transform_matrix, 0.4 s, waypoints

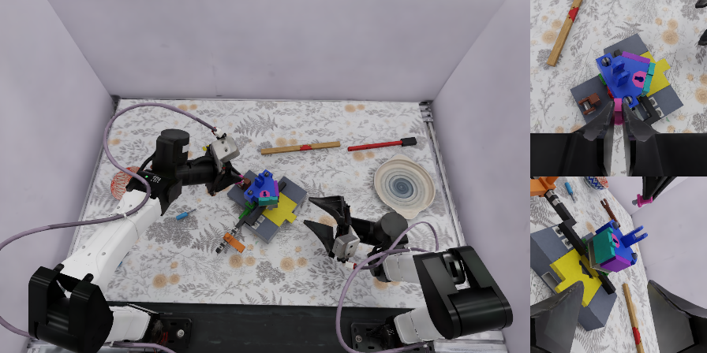R 282 -96 151, 18 98 1, 58 -12 81, 65. L 356 91 205, 35 -82 -44, -91 -41 4, 7. Camera -5 10 909, 46 2 -89, 2 -100 0
right matrix: -0.794 0.580 0.183 0.282 0.140 -0.117 0.983 -0.096 0.592 0.806 0.012 0.151; gripper: 0.065
left matrix: 0.212 -0.911 0.354 0.356 -0.388 -0.411 -0.825 0.091 0.897 0.037 -0.441 0.205; gripper: 0.007

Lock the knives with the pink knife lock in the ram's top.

right matrix: -0.792 0.582 0.184 0.282 0.140 -0.121 0.983 -0.096 0.594 0.804 0.015 0.151; gripper: 0.064
left matrix: 0.062 -0.978 0.201 0.342 -0.316 -0.210 -0.925 0.048 0.947 -0.006 -0.322 0.208; gripper: 0.000
